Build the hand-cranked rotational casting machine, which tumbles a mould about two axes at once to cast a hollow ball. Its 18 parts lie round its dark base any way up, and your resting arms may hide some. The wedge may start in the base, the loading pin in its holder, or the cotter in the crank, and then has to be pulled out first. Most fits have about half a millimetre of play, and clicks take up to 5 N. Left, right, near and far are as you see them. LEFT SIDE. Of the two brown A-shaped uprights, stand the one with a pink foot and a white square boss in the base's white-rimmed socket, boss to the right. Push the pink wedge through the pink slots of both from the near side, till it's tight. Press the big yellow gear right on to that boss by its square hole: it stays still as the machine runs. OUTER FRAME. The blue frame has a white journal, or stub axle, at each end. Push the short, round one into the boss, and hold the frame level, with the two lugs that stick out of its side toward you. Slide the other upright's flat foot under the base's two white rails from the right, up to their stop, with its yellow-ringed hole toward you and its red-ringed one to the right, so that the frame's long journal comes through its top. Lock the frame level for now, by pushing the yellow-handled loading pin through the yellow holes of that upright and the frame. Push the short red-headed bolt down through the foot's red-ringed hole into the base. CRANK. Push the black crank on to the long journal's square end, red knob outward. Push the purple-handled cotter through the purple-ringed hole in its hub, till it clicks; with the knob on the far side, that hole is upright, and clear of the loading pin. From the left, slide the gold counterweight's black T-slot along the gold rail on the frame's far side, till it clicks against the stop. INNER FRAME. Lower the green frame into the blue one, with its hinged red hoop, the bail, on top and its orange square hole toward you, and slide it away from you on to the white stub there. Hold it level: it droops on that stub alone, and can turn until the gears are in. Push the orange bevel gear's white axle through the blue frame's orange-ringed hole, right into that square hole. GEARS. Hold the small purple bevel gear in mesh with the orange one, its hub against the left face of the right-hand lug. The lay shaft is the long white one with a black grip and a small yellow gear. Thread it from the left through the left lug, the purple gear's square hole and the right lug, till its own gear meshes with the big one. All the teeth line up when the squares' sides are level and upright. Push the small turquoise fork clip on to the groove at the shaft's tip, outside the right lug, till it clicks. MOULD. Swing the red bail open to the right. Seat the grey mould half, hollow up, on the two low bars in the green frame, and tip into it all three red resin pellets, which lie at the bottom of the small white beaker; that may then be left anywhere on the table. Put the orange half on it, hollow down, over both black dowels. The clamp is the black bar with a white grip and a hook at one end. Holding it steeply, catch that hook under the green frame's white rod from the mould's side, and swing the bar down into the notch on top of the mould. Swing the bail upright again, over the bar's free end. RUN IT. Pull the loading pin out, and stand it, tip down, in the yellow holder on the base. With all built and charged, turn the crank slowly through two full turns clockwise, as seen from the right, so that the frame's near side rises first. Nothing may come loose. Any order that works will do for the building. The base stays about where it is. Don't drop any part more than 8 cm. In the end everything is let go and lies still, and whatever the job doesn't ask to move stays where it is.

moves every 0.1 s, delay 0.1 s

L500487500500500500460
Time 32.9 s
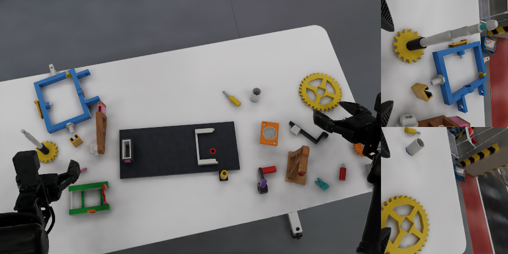C568 R596755372456551574590528535096e590706249 L406763334492569572599501511096e423718209

L501474500500500500460
L514474506504501500460
L529484508506502500461
L535495504504503500476e504502492
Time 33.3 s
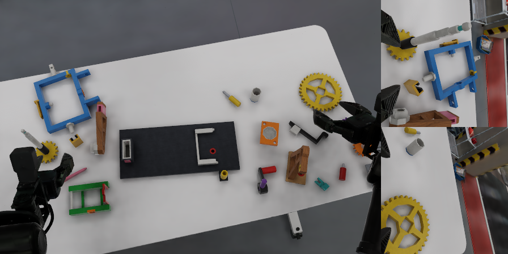C568 R596755372456551574590528535096e590706249 L409756335492567574599501510054e423718210

L536498505505504500486e500501490
L535500505506504500495
L538504503505504499500
L534505506505504500500
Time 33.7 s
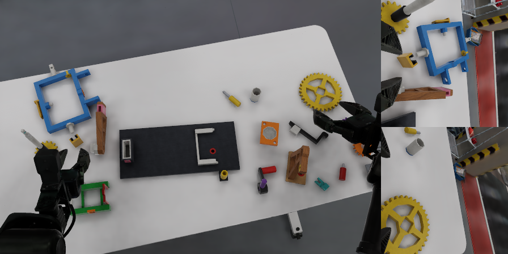C568 R596755372456551574590528535096e590706249 L423754338495561579600500506036e426719207

L527505508504503500500e497499499
L522507506e494499502
L517505505501502500500
L515502506502502500500
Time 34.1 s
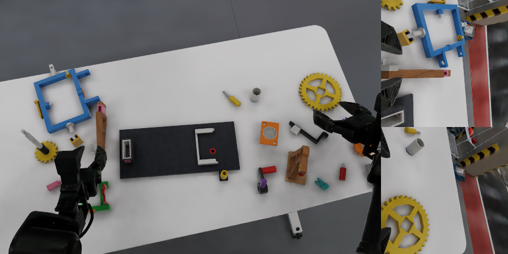C568 R596755372456551574590528535096e590706249 L433756341498557582600500503036e426719206

L508503503
L504503504
L501503506e489497506
L500504507e487496507
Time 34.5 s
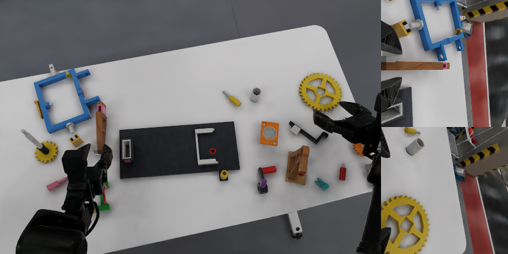C568 R596755372456551574590528535096e590706249 L436757342499556583600500502036e426719207

L499504507
L501504507
L501503506
L502502504
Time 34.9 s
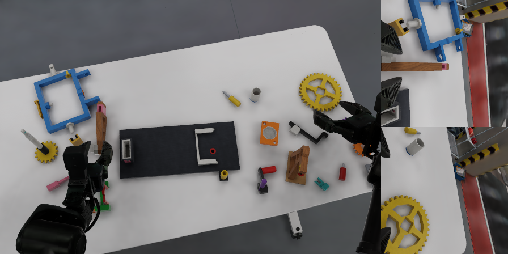C568 R596755372456551574590528535096e590706249 L435759345498556583600500502036e424718209

L501501502e494498502
Le494498501
hold
hold
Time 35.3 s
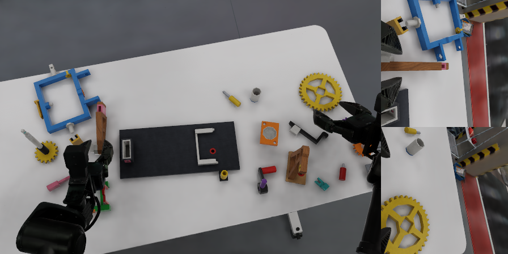C568 R596755372456551574590528535096e590706249 L436759346499556583600500501036e422717210

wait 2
L501506509
L501510516
L501511517
L500507512
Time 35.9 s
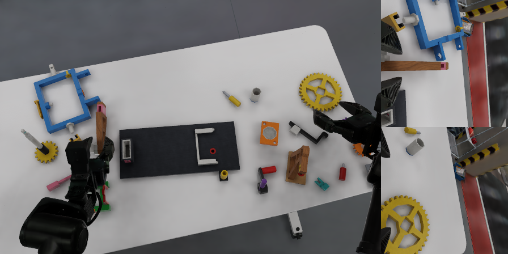C568 R596755372456551574590528535096e590706249 L436762350499555583600500501036e423717213

L500506509
L500506509e493496509
L501504507e491496507
L499504505
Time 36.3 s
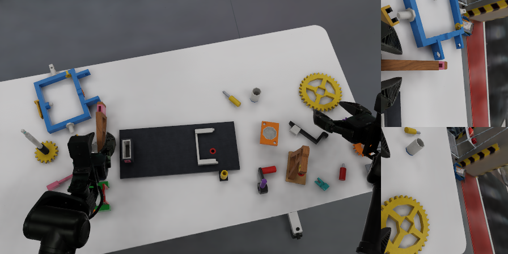C568 R596755372456551574590528535096e590706249 L436764354499555583600500502036e423717217

L501504505
L500505506
L501503505
L500502504
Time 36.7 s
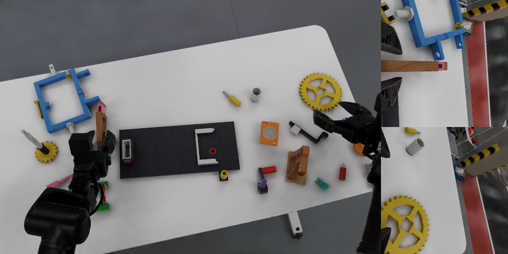C568 R596755372456551574590528535096e590706249 L436766356499556583600500501036e422716220

L501502504e493497505
L500501503e493497504
hold
L500501500501500500470
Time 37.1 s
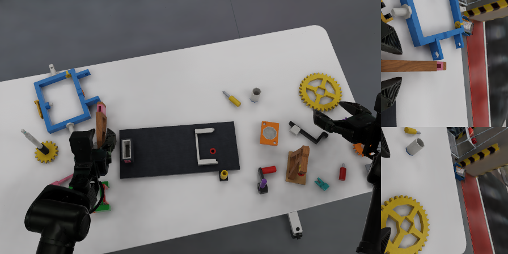C568 R596755372456551574590528535096e590706249 L436766357499555583600500501036e420715221

L500501500501500500470
L500502499500500500478
L500501499499500500491
L500501499499500500491
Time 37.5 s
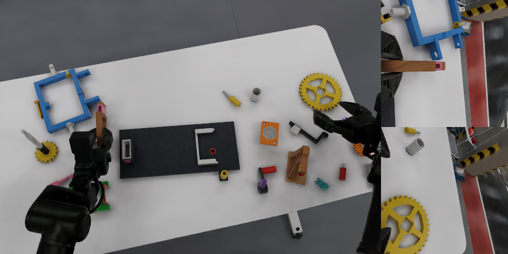C568 R596755372456551574590528535096e590706249 L436766357499555584600500501016e420715221

L500501499500500500491
hold
hold
hold
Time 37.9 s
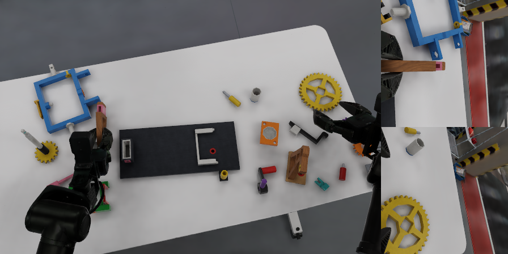C568 R596755372456551574590528535096e590706249 L436766357499555584600500501016e420715221

hold
L500487500
L500473500
L500470501501504507490
L501474503502508514490
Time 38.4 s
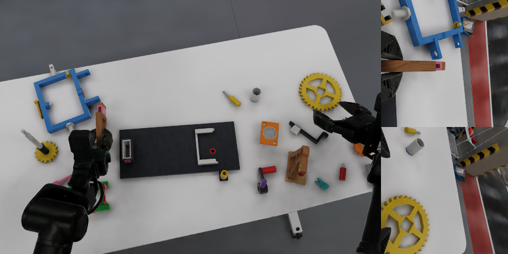C568 R596755372456551574590528535096e590706249 L436762356499557582600502500016e419715221

L504481501501511516490
L507483500500511516490
L507485500500511516490
L509485500501512515490
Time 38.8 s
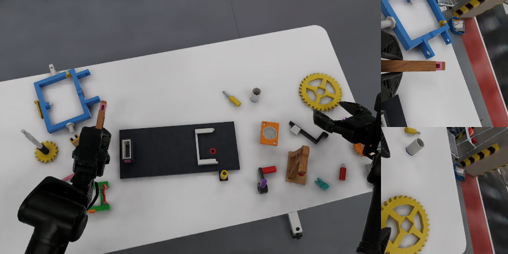C568 R596755372456551574590528535096e590706249 L437757354497558581596524486016e412711224

L507486500501512516490
L506487500500512516490
L508487500500512515490
L507487501501512516490
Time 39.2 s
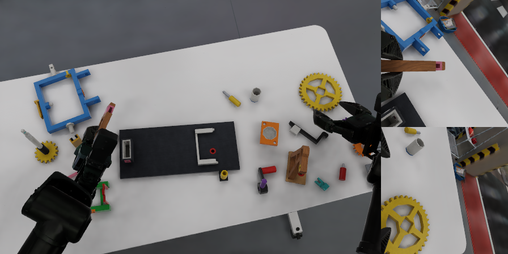C568 R596755372456551574590528535096e590706249 L438755353497559580584544470016e406706228

L508488500500512516490
L508489500500512515490
L508487501501512515490
L506489500500512516490
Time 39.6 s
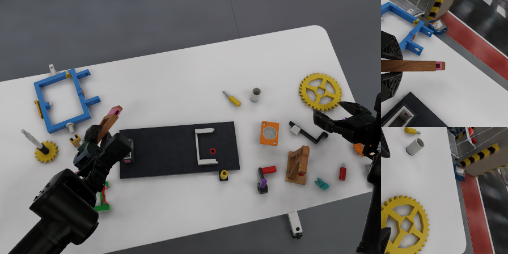C568 R596755372456551574590528535096e590706249 L440752352497561580566561457016e400700234

L508489500500513515490
L508488500500513515490
L507489499500512516490
L507489500500513515490
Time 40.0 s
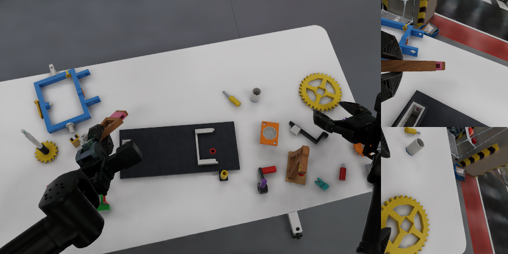C568 R596755372456551574590528535096e590706249 L442750350496562578543572445016e396692240

L507490500500513515490
L506490500500513516490
L508490499499513515490
L507490499500513515490
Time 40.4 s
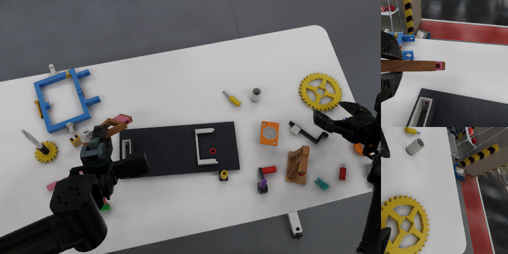C568 R596755372456551574590528535096e590706249 L443748349496563577516577438016e394683247

L506490500500513515490
L506492499499513515490
L507490499500513515490
L509490499499514515490
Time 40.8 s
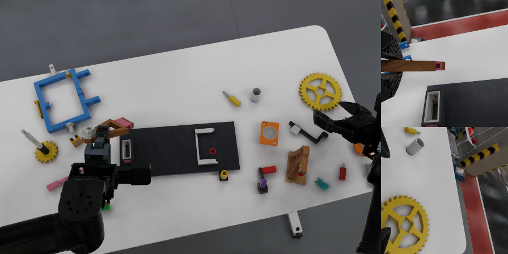C568 R596755372456551574590528535096e590706249 L444746348495564576489576436016e393673253

L509491499499514515490
L507490500500514515490
L508492498499514515490
L507492498499514515490
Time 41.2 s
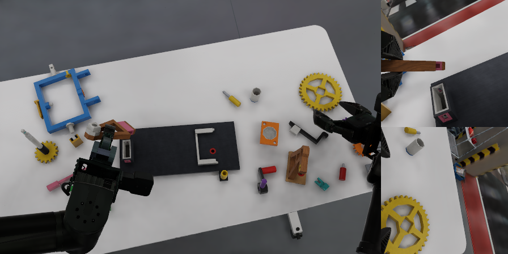C568 R596755372456551574590528535096e590706249 L446744347495566575461568438016e394663259

L507492498499514515490
L506492498499513515490
L507491498499514514490
L508491497499514514490
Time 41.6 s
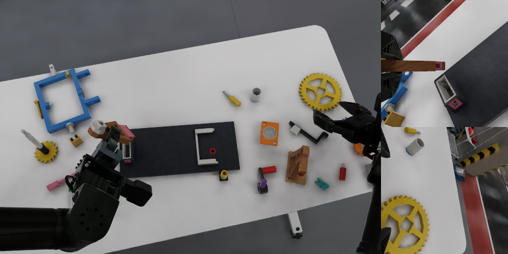C568 R596755372456551574590528535096e590706249 L448742346495567574437556446016e397652264

L506491497499514515490
L508492497498514515490
L506492498498514515490e509476505
L507491498499514514490e510477504
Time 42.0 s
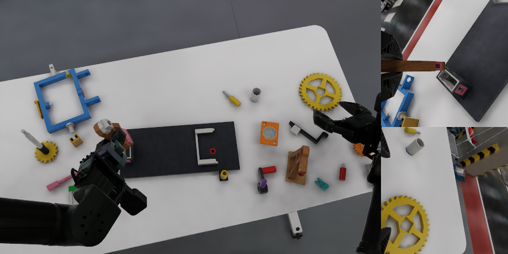C568 R596755372456551574590528535096e590706249 L451740344495568573418539458016e401641267

L506492496499513514490
L508491496499514514490
L508491496498514514490
L507491495498514515490
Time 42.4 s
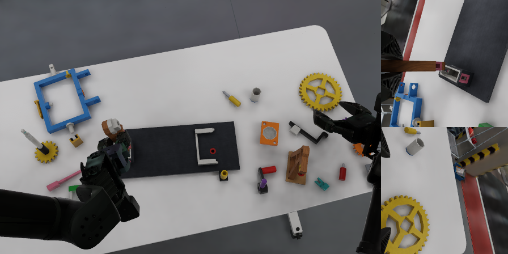C568 R596755372456551574590528535096e590706249 L453738342495570572406520474016e406632269

L508494495499514514490
L508498495499514514490
L504504497499508509490
L502505500500503503490e497506500
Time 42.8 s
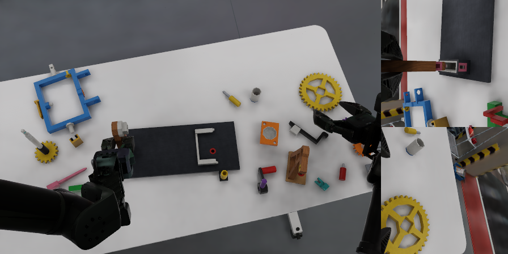C568 R596755372456551574590528535096e590706249 L456737340495571571400501491016e412625271

L500506500e491512499
L501508499
L503507500
L502506500
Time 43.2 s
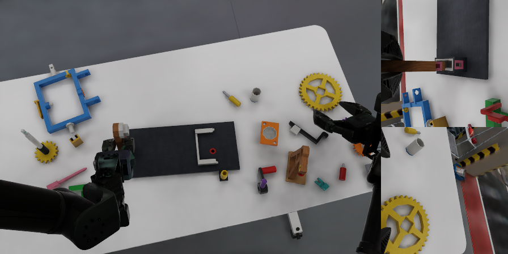C568 R596755372456551574590528535096e590706249 L455740340494571570400500492016e412628271

L502503500
hold
L502499501e496503499
L502499501e495503499
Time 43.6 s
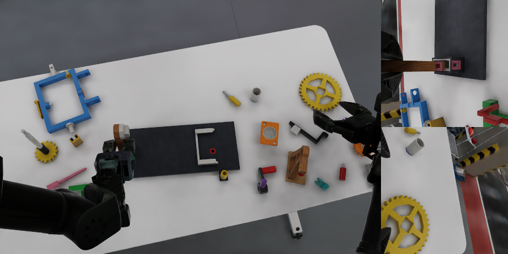C568 R596755372456551574590528535096e590706249 L455741340494571571400500493016e412629272

hold
hold
hold
L502502500
L502504499
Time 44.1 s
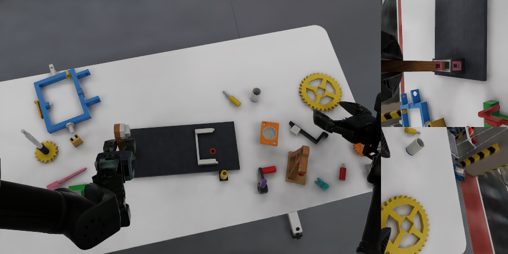C568 R596755372456551574590528535096e590706249 L456741340495571571400500493016e411630272

L501504499
hold
hold
hold
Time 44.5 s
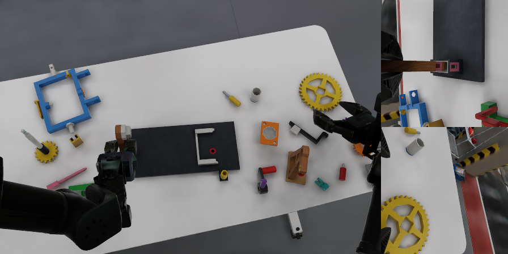C568 R596755372456551574590528535096e590706249 L456742340495571570400500493016e411631272

L499500501500501499490
hold
L498500501
hold
L499501500
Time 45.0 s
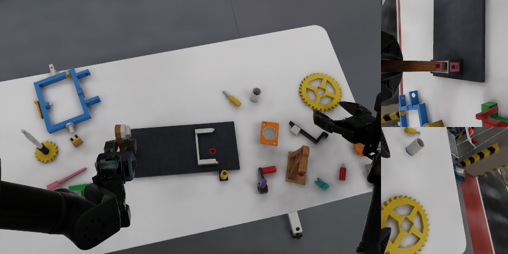C568 R596755372456551574590528535096e590706249 L456742340496571571400500494016e411631272

L499502500
L500503500
L500504500
L501504499e495508499
L501503499e494508499
L500506499
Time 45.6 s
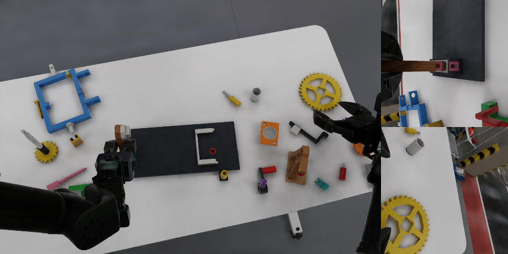C568 R596755372456551574590528535096e590706249 L456743341496570571400500494016e410632271

L500509499
L500500500
L500500500500500500490
L501500502
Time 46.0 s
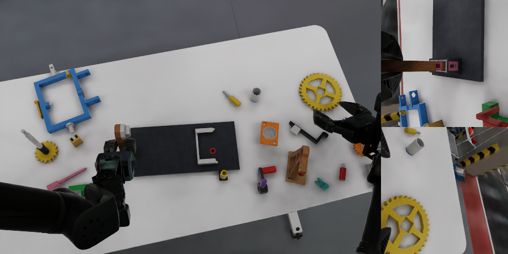C568 R596755372456551574590528535096e590706249 L456743341496570571400500494016e409633271

hold
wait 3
L500498500
L500496500
L500497500
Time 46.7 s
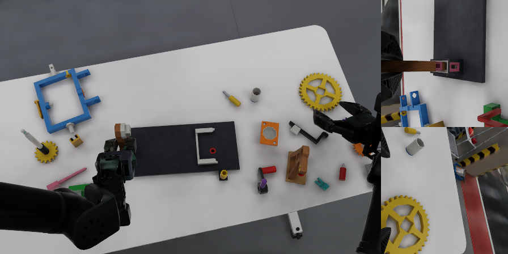C568 R596755372456551574590528535096e590706249 L456742342496570572400501494016e409633271

hold
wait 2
L500500497499501500490
L500500496498501500490
L500500498
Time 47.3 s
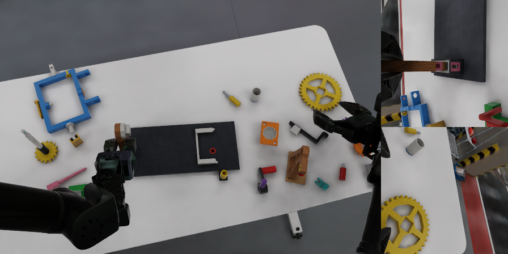C568 R596755372456551574590528535096e590706249 L456742341496570571400500494016e409632271

hold
hold
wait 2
L501500500501501500490
hold
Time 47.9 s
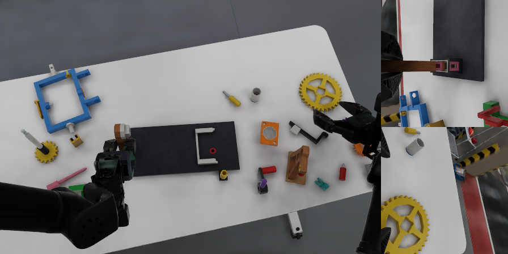C568 R596755372456551574590528535096e590706249 L456742341496570571400500495016e409632271

hold
L500502499
L500503500
L500503500
